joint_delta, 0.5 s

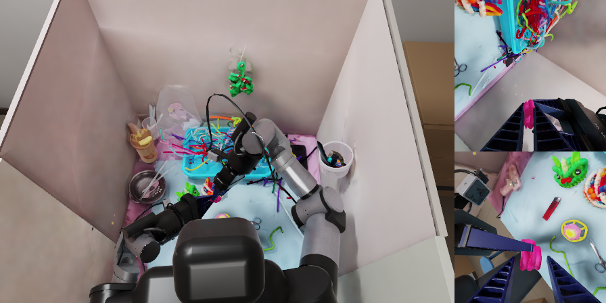R joints -64 -32 27 -81 -90 103 -76, 347 -22 252, -28 53 -80, 52 -62 -59, 43. L joints 3 22 -15 -134 50 53 -3, 345 -2 238, 57 -72 -39, 63 7 78, 13. Camera -20 -38 1319, 44 -2 -90, -7 -100 -1

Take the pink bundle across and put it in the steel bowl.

R442430542527412488488501 L500500500499500500500487
